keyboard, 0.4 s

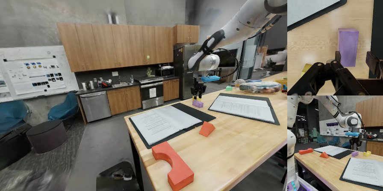R 408 294 747, -2 100 -2, -94 -2 -35, 45. Camera 369, -3 30 95, 100 10 0

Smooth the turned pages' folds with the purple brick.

> f1 x1
